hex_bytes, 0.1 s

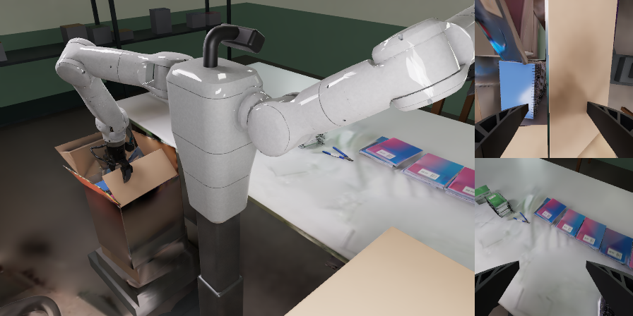R 546 330 874, 16 81 57, 96 0 -28, 89. L -486 824 1219, -8 99 6, 76 10 -65, 90. Camera 779, 0 52 86, 100 0 0

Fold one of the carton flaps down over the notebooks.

8008008008008008000008027E384D800800800000
